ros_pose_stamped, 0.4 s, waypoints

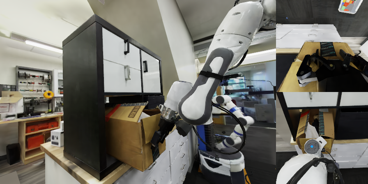R 617 20 108, 44 -3 -90, 4 100 -1, 88. Camera 367 522 356, 57 -82 6, -82 -57 -5
pose: {position: {x: 0.6169, y: 0.0197, z: 0.1076}, orientation: {x: 0.018, y: 0.974, z: -0.009, w: 0.227}}
gripper: {position: 0.0882}

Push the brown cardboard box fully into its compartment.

pose: {position: {x: 0.6484, y: 0.0199, z: 0.0974}, orientation: {x: 0.021, y: 0.976, z: -0.007, w: 0.218}}
gripper: {position: 0.0880}
